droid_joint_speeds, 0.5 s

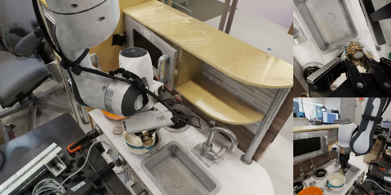R joints 7 35 -2 -133 -22 171 -38, 499 60 123, 6 -7 -100, -91 41 -8, 26. Camera 211 -333 777, 43 58 -69, 81 -59 0

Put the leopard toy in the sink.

[-0.26, 0.07, 0.08, 0.13, 0.22, -0.06, 0.05, 1.00]
